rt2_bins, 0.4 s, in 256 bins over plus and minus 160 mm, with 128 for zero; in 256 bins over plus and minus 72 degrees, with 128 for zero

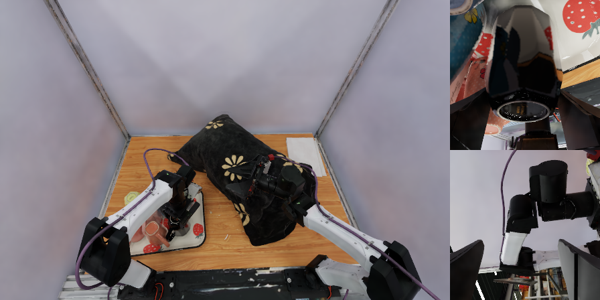R 267 -4 316, 45 89 -1, -17 8 -98, 81. L 207 211 99, -3 1 -100, -55 -83 0, 72. Camera -66 33 891, 62 -3 -79, -4 -100 1

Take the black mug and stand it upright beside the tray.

0 128 128 128 128 128 128 14 130 126 179 118 128 134 162
